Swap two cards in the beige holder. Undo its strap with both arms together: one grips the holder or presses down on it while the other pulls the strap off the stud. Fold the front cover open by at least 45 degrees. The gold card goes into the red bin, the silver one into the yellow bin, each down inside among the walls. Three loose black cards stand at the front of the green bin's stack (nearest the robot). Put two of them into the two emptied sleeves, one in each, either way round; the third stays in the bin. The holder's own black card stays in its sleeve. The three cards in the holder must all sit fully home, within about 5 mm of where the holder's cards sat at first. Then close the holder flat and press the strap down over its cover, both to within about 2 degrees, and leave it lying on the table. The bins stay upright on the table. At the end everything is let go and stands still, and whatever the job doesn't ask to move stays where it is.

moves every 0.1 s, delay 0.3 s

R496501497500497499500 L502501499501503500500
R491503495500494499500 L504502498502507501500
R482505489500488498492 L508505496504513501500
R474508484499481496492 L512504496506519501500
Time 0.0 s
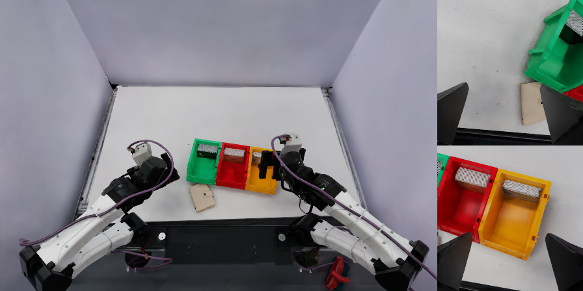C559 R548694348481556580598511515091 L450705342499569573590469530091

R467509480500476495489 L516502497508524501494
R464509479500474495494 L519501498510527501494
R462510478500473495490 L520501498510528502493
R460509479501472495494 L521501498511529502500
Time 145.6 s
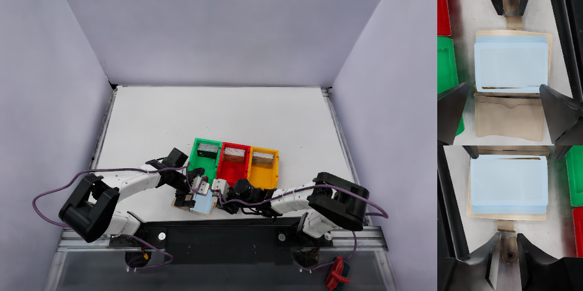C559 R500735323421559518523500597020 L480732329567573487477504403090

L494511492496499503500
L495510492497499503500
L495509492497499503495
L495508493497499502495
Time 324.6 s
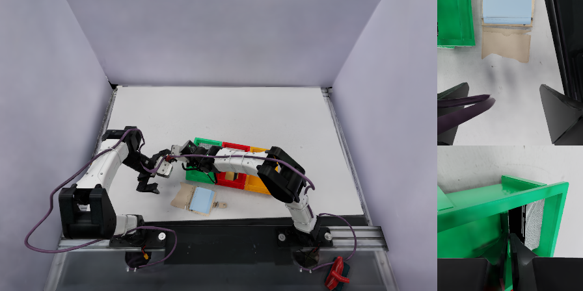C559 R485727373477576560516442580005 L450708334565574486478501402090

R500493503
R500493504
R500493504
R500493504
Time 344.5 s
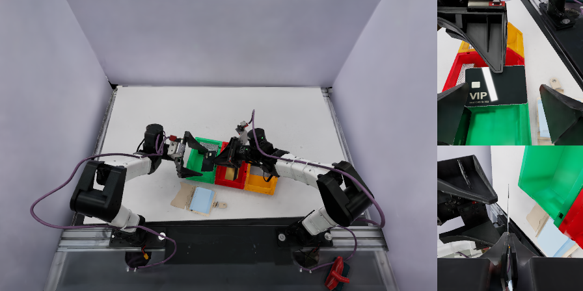C559 R495701354413542527544590504000 L488699350599504484483515403090

R500500496 L496516504493493505500
R500500497 L498511503496495504500
R499498498 L498508502497496503500
R498497499 L499504502498498502500
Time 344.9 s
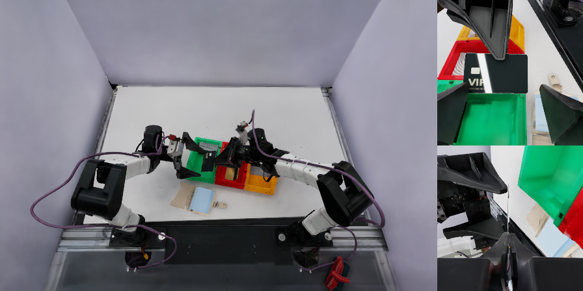C559 R495702354413542526545589503000 L486703351599507489488508401090

R499497500
R499497501
R499497502 L501497500
R500498502 L501496501503501499500
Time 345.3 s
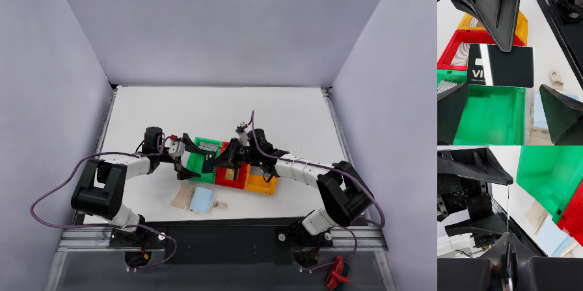C559 R495702353413542525544590503000 L485706352599510492492503400090

R500499502 L501496501
L501496501
L501496501
L501496501
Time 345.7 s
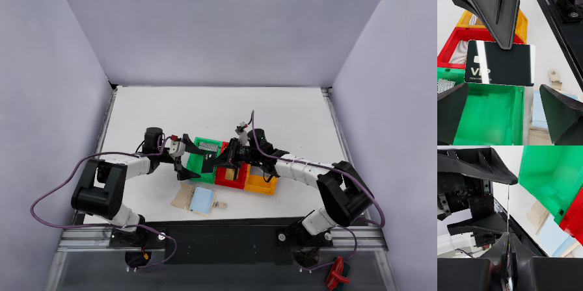C559 R495701353412542525544590504000 L485706351599510492492503400090

L501496500
L501496500
L501496500
L501497500
L500497500
L500497500
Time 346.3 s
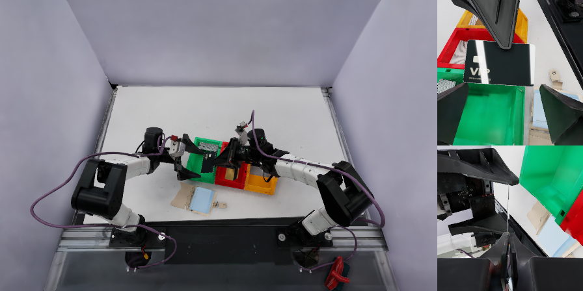C559 R495701353412541525543590504000 L485706352599510492492504400090

L500497500
L500498499
L498499500
L495500500
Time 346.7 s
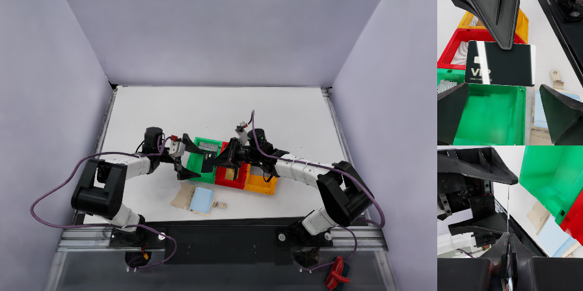C559 R495701353412541525543590504000 L485706352599510492492505400090

L495501500
L493503499
L492505498
L493505498497500500500
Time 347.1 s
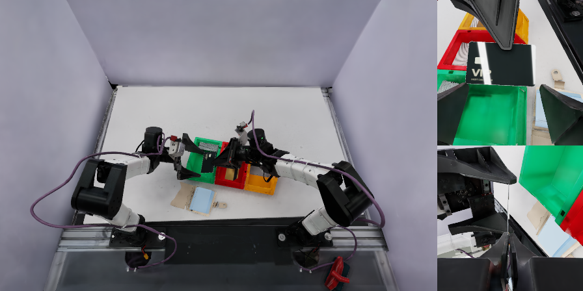C559 R495701353412541525543590504000 L485706352599510492491507401090

L496504498496500500500
L498505496496500500500
R501502500497497498500 L499504496496500500500
R501503499493494497500 L499504496496500500500
